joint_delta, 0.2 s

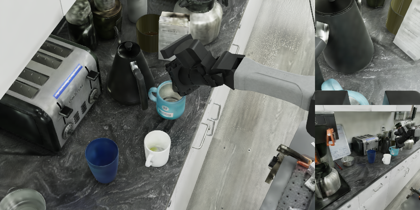R joints 0 119 109 -35 14 13, 539 -31 92, 69 -25 -68, -33 -94 1, 11. Camera 194 686 1072, 30 -52 -80, -86 -51 1

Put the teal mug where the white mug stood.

R530474450516574572489
